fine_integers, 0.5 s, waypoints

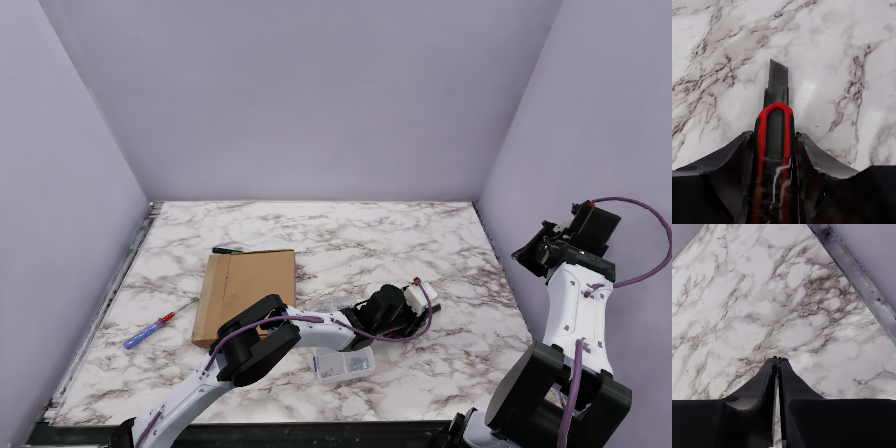R 342 -477 238, 78 -19 -60, -49 -78 -39, 0. L 318 -285 18, 42 -84 -35, -90 -44 0, 32. Camera -126 -44 816, 70 -3 -71, -2 -100 2
34243,-47726,23797,-25187,9877,-13472,0,31776,-28487,1829,18513,-11471,12872,3221

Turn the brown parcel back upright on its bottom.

34224,-47763,23781,-25213,9885,-13476,0,32017,-28569,1532,18614,-11317,12983,0
